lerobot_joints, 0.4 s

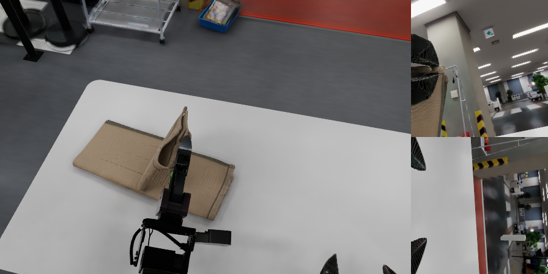R joints 33 0 3 -127 -3 14 2, 418 -192 110, 96 8 -28, 6 -100 -7, 93. L joints -8 28 -50 -96 -80 59 11, 540 203 190, 97 10 20, 16 30 -94, 10. Camera 134 49 831, 55 15 -82, 26 -97 0
{"right_j1.pos": 33.3, "right_j2.pos": 0.5, "right_j3.pos": 3.0, "right_j4.pos": -126.5, "right_j5.pos": -2.6, "right_j6.pos": 14.0, "right_j7.pos": 1.5, "right_grip.pos": 100, "left_j1.pos": -8.2, "left_j2.pos": 27.5, "left_j3.pos": -49.8, "left_j4.pos": -96.0, "left_j5.pos": -80.5, "left_j6.pos": 58.6, "left_j7.pos": 10.6, "left_grip.pos": 10}

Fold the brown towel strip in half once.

{"right_j1.pos": 33.3, "right_j2.pos": 0.5, "right_j3.pos": 3.0, "right_j4.pos": -126.5, "right_j5.pos": -2.6, "right_j6.pos": 14.0, "right_j7.pos": 1.5, "right_grip.pos": 100, "left_j1.pos": -7.3, "left_j2.pos": 21.0, "left_j3.pos": -50.4, "left_j4.pos": -91.3, "left_j5.pos": -75.8, "left_j6.pos": 56.8, "left_j7.pos": 15.7, "left_grip.pos": 0}
